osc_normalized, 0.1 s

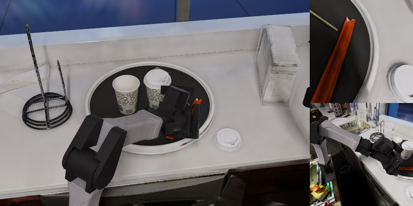R 414 -300 70, 67 -41 -62, -34 -91 23, 61. Camera -435 -180 965, 74 -2 -67, -2 -100 0

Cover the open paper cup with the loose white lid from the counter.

[-0.022, -0.054, -0.023, 0.053, -0.020, -0.073, -1.00]
